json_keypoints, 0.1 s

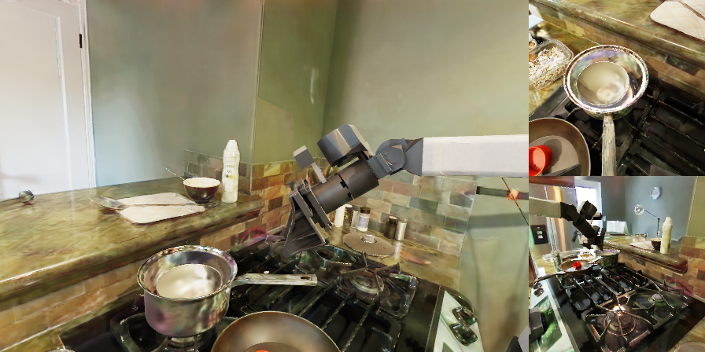R 389 96 212, 66 45 -61, 55 -83 -1, 74. Camera 150 488 432, 61 -77 -20, -77 -64 8
{"arm": {"points": [309.6, 42.2, 285.1, 362.8, 134.8, 212.9, 414.6, 56.4, 211.7]}}

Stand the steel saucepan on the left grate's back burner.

{"done": true}
